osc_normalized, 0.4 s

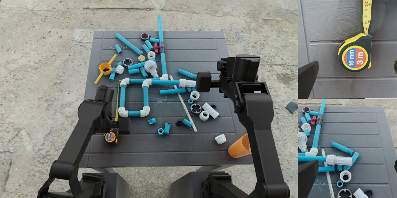R 355 -218 280, 77 1 -64, 1 -100 0, 86. L 216 185 88, 7 0 -100, 0 -100 0, 86. Camera -28 40 869, 44 -2 -90, -1 -100 2

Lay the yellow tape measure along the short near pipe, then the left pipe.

[0.000, 0.000, 0.000, 0.000, 0.000, 0.000, -1.00, 0.180, 0.039, 0.403, -0.011, -0.580, -0.004, -1.00]
